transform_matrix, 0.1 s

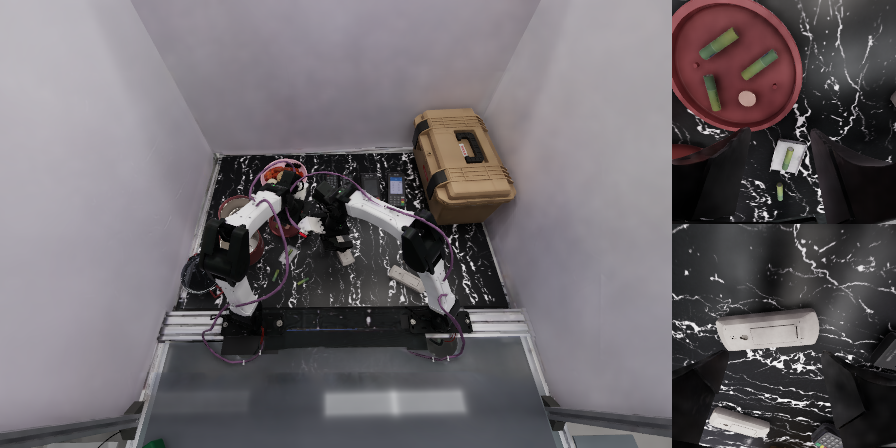R 270 28 82, -11 27 -96, 95 32 -2, 92. L 338 187 69, 31 -10 -94, -32 -95 0, 61. Camera -179 32 952, 50 0 -86, -1 -100 0
right matrix: -0.302 0.947 -0.112 0.270 0.908 0.321 0.268 0.028 0.289 -0.021 -0.957 0.082; gripper: 0.092
left matrix: 0.896 -0.318 0.310 0.338 -0.300 -0.948 -0.104 0.187 0.327 0.000 -0.945 0.069; gripper: 0.061

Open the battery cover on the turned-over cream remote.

right matrix: -0.408 0.903 -0.135 0.268 0.890 0.426 0.159 0.015 0.201 -0.055 -0.978 0.060
left matrix: 0.891 -0.325 0.318 0.338 -0.309 -0.946 -0.100 0.188 0.333 -0.010 -0.943 0.069
